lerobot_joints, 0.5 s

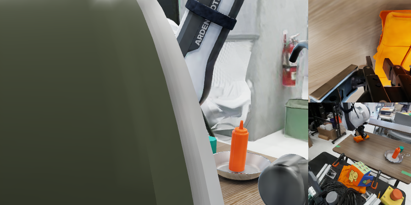R joints 8 46 5 -105 -57 159 90, 661 155 35, 34 -16 -93, 44 90 0, 24. Camera -3 577 370, 75 -63 -23, -64 -77 0
{"j1.pos": 8.0, "j2.pos": 46.0, "j3.pos": 5.3, "j4.pos": -104.6, "j5.pos": -57.4, "j6.pos": 159.1, "j7.pos": 89.9, "grip.pos": 27}

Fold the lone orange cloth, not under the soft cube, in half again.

{"j1.pos": 5.9, "j2.pos": 31.1, "j3.pos": 10.3, "j4.pos": -115.5, "j5.pos": -51.1, "j6.pos": 154.5, "j7.pos": 85.3, "grip.pos": 60}
